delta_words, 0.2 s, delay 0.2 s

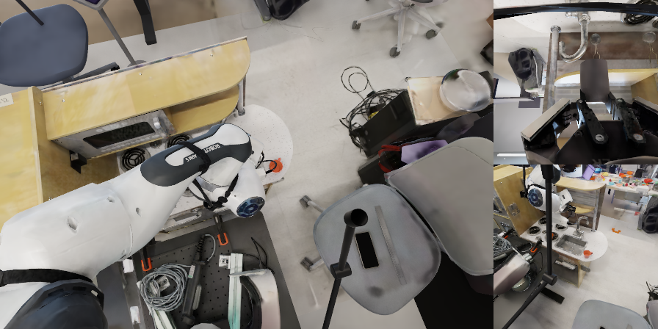R -69 757 344, -24 58 78, -95 1 -30, 34. Camera 1070, 0 96 29, 100 0 0

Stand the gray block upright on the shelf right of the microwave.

R left 38 up 10 away 42 cw 5 close 14
